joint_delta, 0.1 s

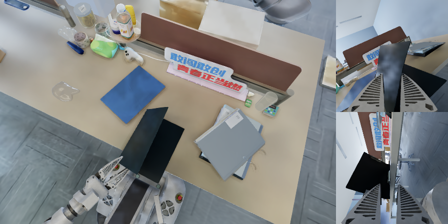R joints -116 -15 4 -85 73 -28 59, 119 -114 5, 79 61 0, 0 0 -100, 42. L joints 133 14 10 -129 29 -14 5, 196 76 129, 93 -33 -18, -38 -82 -42, 46. Base. Camera 212 -126 949, 32 14 -93, 41 -91 0

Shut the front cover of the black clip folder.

R500500500500500500500502 L472504523536589494537501 B500500500
